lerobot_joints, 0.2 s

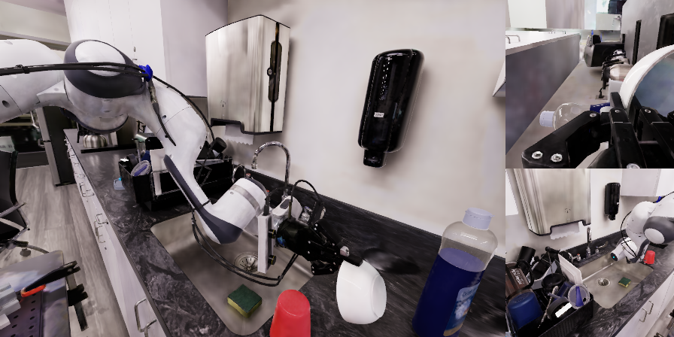R joints 14 64 -36 -91 -79 114 56, 613 -415 135, -1 -100 9, -2 -9 -100, 6. Camera 233 -516 420, 66 69 -29, 73 -68 4
{"j1.pos": 13.9, "j2.pos": 63.9, "j3.pos": -35.8, "j4.pos": -90.9, "j5.pos": -79.0, "j6.pos": 114.1, "j7.pos": 56.0, "grip.pos": 7}

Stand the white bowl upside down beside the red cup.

{"j1.pos": 12.6, "j2.pos": 70.6, "j3.pos": -37.4, "j4.pos": -83.7, "j5.pos": -79.6, "j6.pos": 111.4, "j7.pos": 57.1, "grip.pos": 0}
